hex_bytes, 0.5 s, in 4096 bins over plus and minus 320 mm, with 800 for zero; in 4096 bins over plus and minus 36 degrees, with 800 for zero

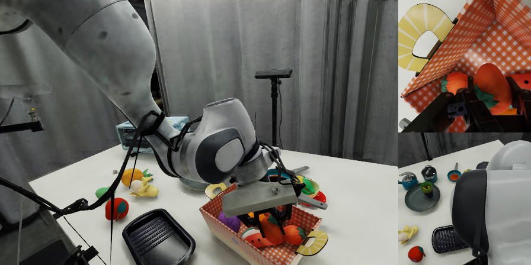R 119 407 379, 26 97 -5, -95 26 17, 43. Camera 486, -5 32 95, 99 15 0

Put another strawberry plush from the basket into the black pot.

55B6D96C65E0874BC0F89
